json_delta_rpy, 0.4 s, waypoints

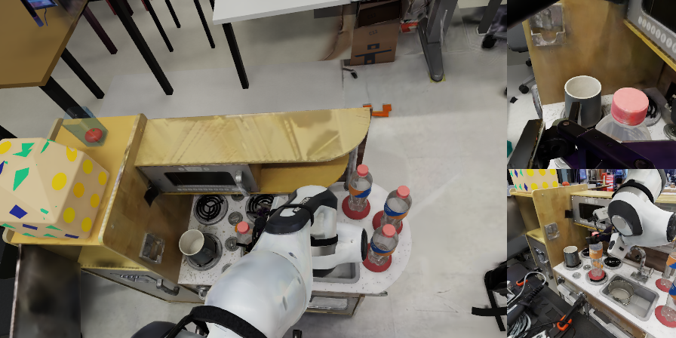R 607 38 265, 20 90 -38, 98 -20 3, 84. Camera 308 -202 1141, 47 22 -85, 11 -97 -19

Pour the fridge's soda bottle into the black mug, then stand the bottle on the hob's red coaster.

{"arm": {"position": {"x": 4.2, "y": 0.0, "z": -15.5}, "rotation": {"roll": 18.9, "pitch": -3.8, "yaw": -5.7}}}
